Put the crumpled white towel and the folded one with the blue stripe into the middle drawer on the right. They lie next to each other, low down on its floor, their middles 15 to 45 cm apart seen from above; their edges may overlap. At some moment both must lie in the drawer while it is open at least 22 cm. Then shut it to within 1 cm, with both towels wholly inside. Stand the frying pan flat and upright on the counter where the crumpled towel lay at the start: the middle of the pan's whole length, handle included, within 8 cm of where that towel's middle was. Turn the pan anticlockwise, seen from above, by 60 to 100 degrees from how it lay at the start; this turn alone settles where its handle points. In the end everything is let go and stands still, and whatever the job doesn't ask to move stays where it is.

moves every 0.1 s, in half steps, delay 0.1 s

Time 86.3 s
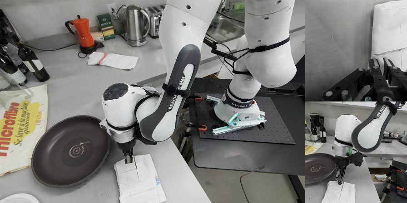C550 R477661307502598482519482404012e549518362

R513470500
R512478501
R511488503
R509498504
R505504504
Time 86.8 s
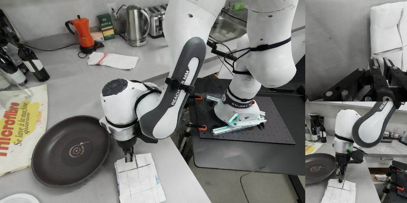C550 R478657306503598482517481403012e552516362

R501506502
R497504499
R496504497
R495502496
R495502496
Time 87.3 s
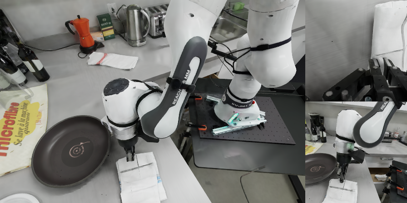C550 R479657307504598482516482403011e552516362

R495502496
R495502496
R494502497
R494502497
R498480492504498503490
R502460487508496502490
R508438485514494504490
R513424486518494504490
R517416493522494502490
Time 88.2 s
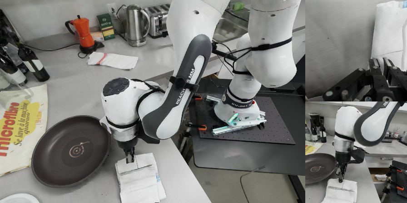C550 R479653304503599483518483403011e555514361

R518414500524494503490
R518414509524496503490
R518416513524496503490
R522412520524496503490
R526408523524496503490
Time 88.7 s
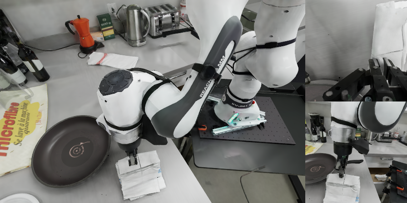C550 R483639301501600493522493403011e565509360

R528404528524496503490
R532402531523496506490
R533402532523496506490
R534402534523496506490
R537404535523496506490
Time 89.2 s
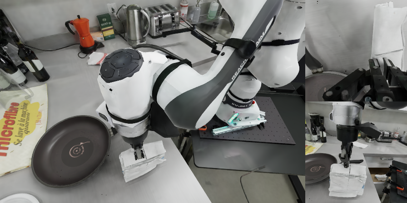C550 R488623303500600503525503403011e577504361

R535406536522496504490
R525432530518498504490
R512456523514498504490
R503478519511500503490
R500490518510500502490
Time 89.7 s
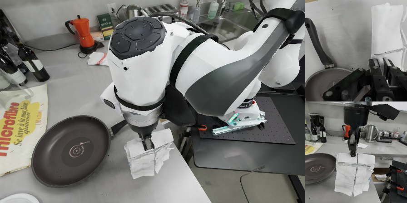C550 R493611306498599510527510404011e588502362

R499494516509500500490
R499494516509500500490
R497494511507502501490
R497494506
R496494502
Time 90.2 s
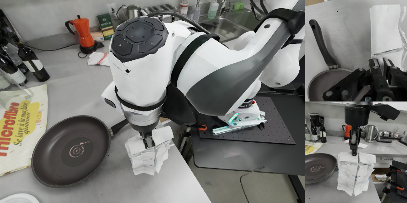C550 R493610308498599514527514405011e588502362

R497496499
hold
hold
hold
hold
